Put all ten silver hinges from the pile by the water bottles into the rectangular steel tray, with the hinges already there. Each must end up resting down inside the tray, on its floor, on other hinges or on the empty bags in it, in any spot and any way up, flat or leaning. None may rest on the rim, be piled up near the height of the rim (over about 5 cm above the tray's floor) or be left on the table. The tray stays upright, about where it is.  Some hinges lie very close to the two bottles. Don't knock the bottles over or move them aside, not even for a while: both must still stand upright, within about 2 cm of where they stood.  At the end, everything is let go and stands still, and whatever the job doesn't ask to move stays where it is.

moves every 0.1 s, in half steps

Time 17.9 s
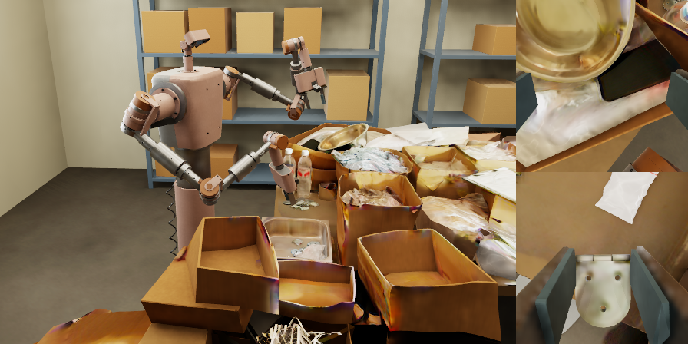C520 R539690682530594514538501408031e462655624 L573613795527596493413521455078e554617831

R474484281498500503490e430494369
R470480323496502502490e438490394
R479486389e458492437
R492494455e482498475
R499498490
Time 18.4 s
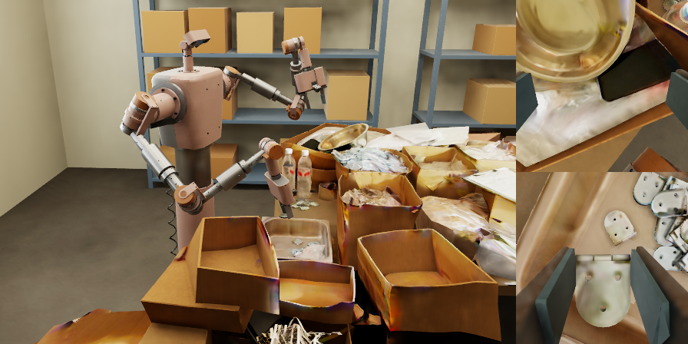C520 R534687650528595512537500407031e451654604 L573613795527596493413521455078e554617831

hold
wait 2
R500522500
R500544500
R498554499
R498556499
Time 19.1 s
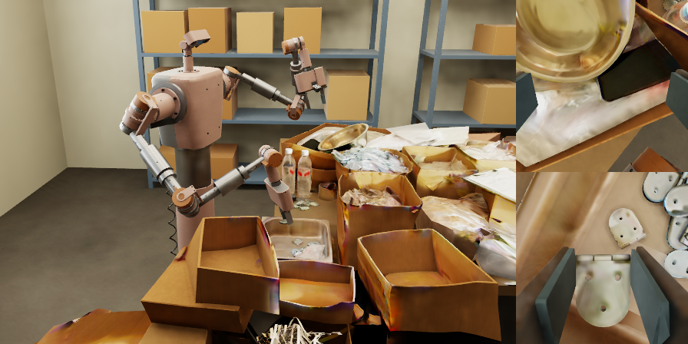C520 R534694651529595512538500408031e448657605 L573613795527596493413521455078e554617831

R498556499
R498554499
R498554499
R500552500
R498544499
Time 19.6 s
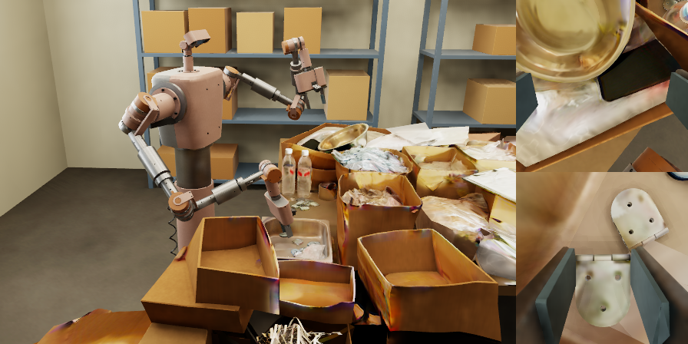C520 R534707651529595512538500408031e443661606 L573613795527596493413521455078e554617831

R498538499
R500520500500498500516
R500506500500500500516
R500500500500500500509
hold
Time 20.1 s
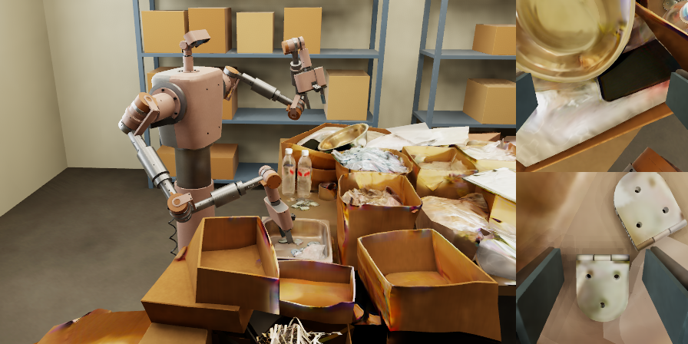C520 R533712651528595512538500408047e442662607 L573613795527596493413521455078e554617831

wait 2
R500466500
R500430500
R506408513
R508400526
R513404548
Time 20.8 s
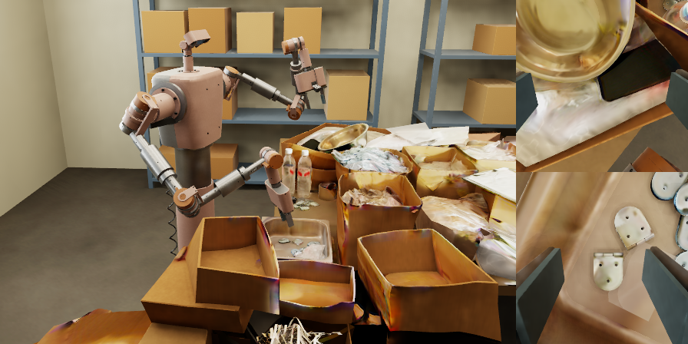C520 R534693654528595512538500407047e449657607 L573613795527596493413521455078e554617831

R516410561
R511448540e536490533
R504484512e508502517
hold
hold
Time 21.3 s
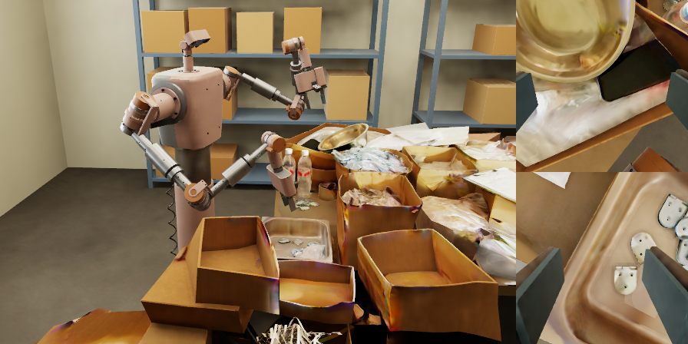C520 R536683662529595512539500408047e458654614 L573613795527596493413521455078e554617831

hold
R509506520501498498500e506502513
R534522575505492499500e524504545
R558538643509484496500e544504590
R566548699510478495500e552502625
R560552733507474492500e553496647
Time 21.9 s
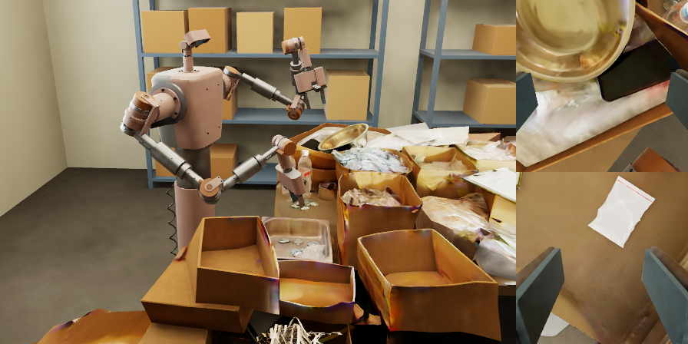C520 R548692693530593521549504413047e465655631 L573613795527596493413521455078e554617831

R543552741503472490500e544488655
R521542723501472491500e531482645
R506530679500478493500e517482618
R500516615500486493500e508488575
R498504546499494497500e501494529
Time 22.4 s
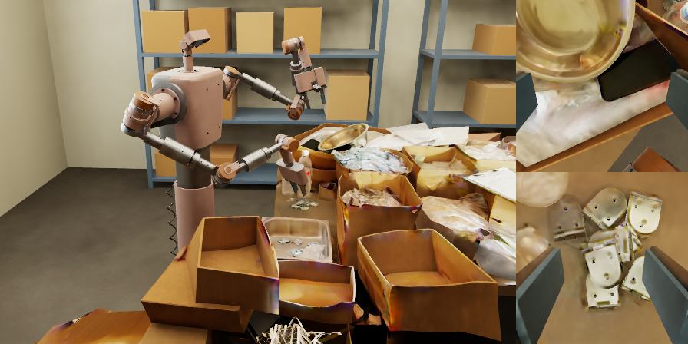C520 R553700737532590528565501424047e471652660 L573613795527596493413521455078e554617831

R500502507
hold
hold
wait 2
R503518502501494498500
R505536503501488498500
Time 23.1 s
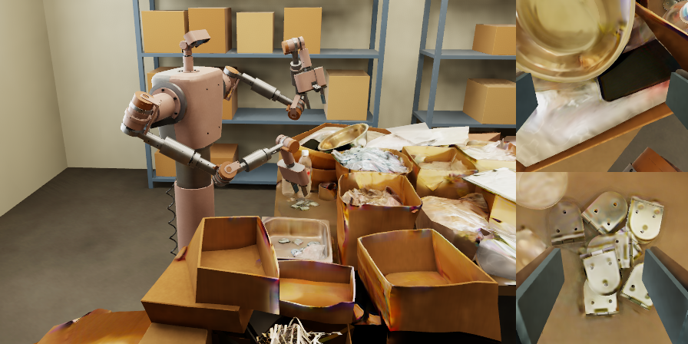C520 R554702738532590529568500426047e471652661 L573613795527596493413521455078e554617831

R504542505503490499500
R503544502502492501500
R502538501
R500532500
R500522500
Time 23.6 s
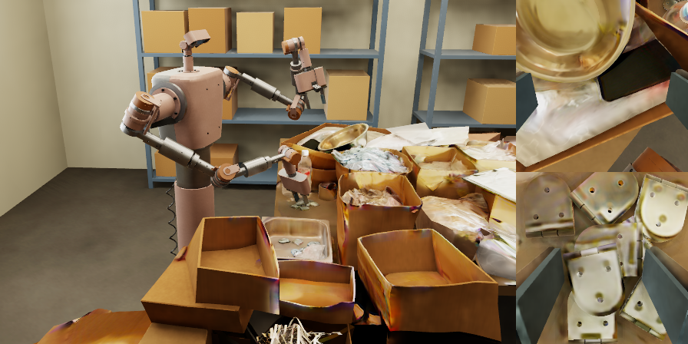C520 R555712737531590531571500430047e469654661 L573613795527596493413521455078e554617831

R499514502
R499506502500500500460
R498504499500500500460
R497502498500500500469
R497502501500500500469
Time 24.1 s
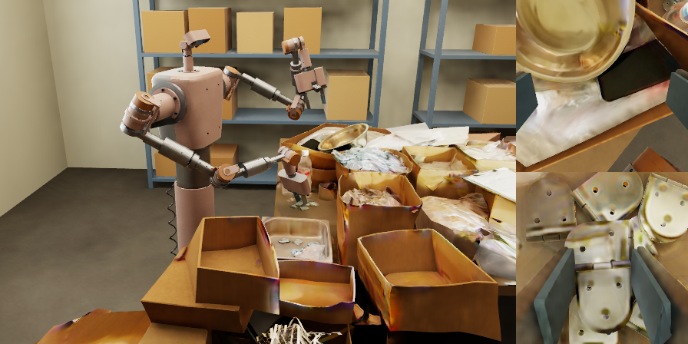C520 R555712738531589532572500430032e469654661 L573613795527596493413521455078e554617831

R497502501499500502469
R498470496
R498438492
R496418472
R493410454
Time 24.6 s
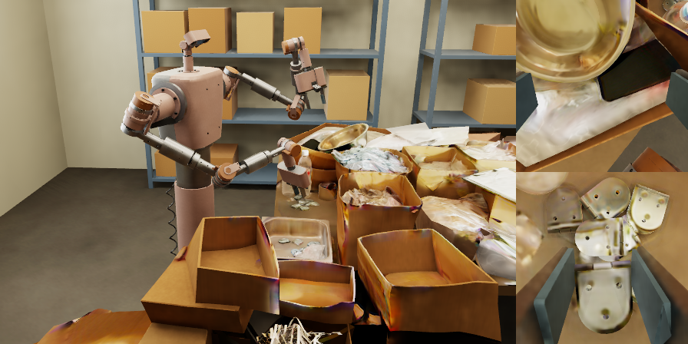C520 R553701734529590531572501430032e471652658 L573613795527596493413521455078e554617831

R490412440e514486438
R489414437e512484437
R495450462
R502484489
hold
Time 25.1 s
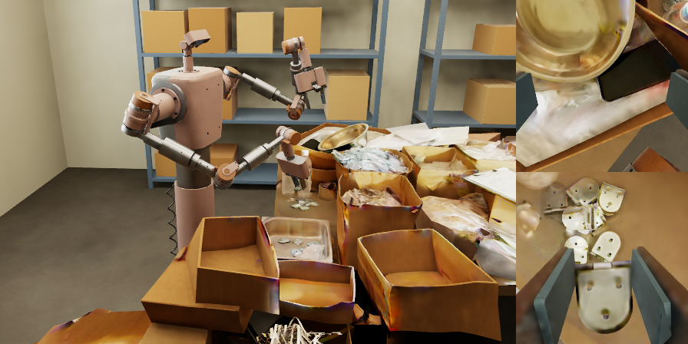C520 R552687724530590531571500430032e473650646 L573613795527596493413521455078e554617831

hold
R500500481e496504488
R499504429501506503490e488510455
R494508363499512506490e474516416
R486508307498516508490e458520384
R471506270497518510490e440518363
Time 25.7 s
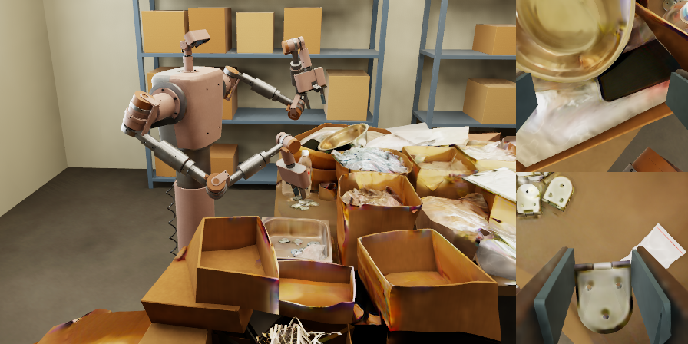C520 R549689694528592528566503425032e466653630 L573613795527596493413521455078e554617831

R452500256493518508490e425512358
R437492268491518506490e416506365
R431488297490514505490e418498385
R436486339491512504490e429494413
R459490402495508501490e453496446
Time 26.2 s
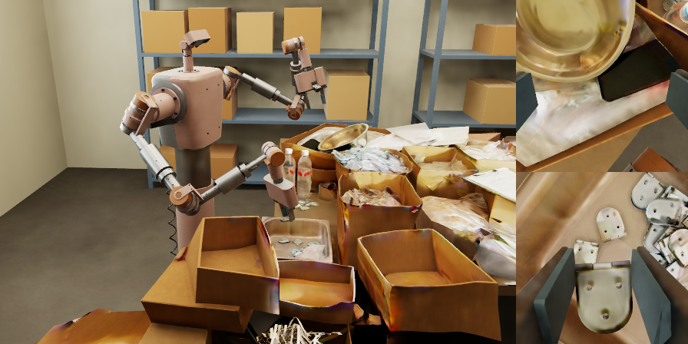C520 R534687643526595517555500417032e449654601 L573613795527596493413521455078e554617831

R483496462e480498479
R497498493
hold
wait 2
R500522500
R500544500
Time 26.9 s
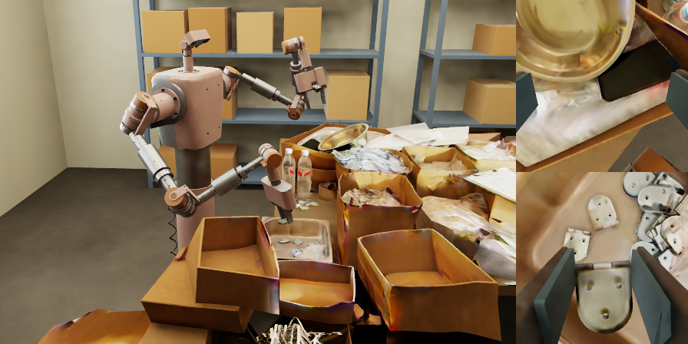C520 R532689641527595517555500417032e445654599 L573613795527596493413521455078e554617831

R497554501
R497556501
R498554499
R498554499
R498554499
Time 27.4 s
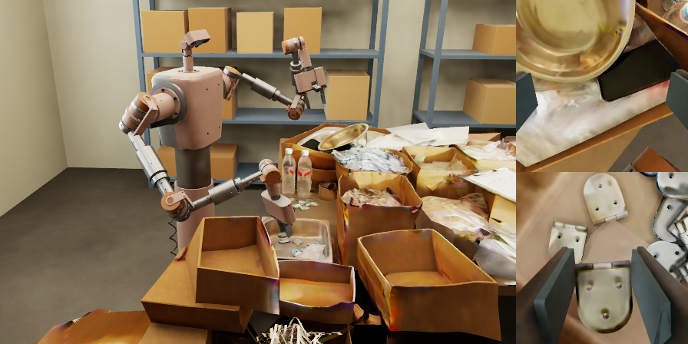C520 R532703641526595517555500417032e441659601 L573613795527596493413521455078e554617831

R497554501
R497544501
R500536500
R500520500500500500522
R500506500500500500522
